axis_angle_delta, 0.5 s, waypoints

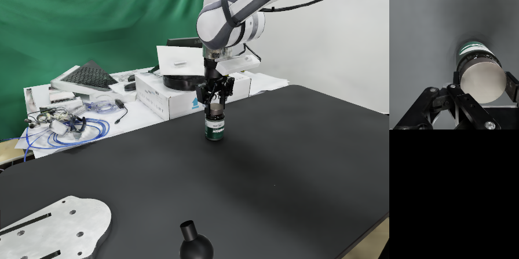R 731 44 108, -1 -1 -100, -1 100 -1, 55. Camera 148 564 471, 70 -52 -49, -60 -80 0

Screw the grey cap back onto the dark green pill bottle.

position: -2.0 7.3 4.9; rotation: -0.09 -1.00 -0.01 0.1; gripper: 1.4
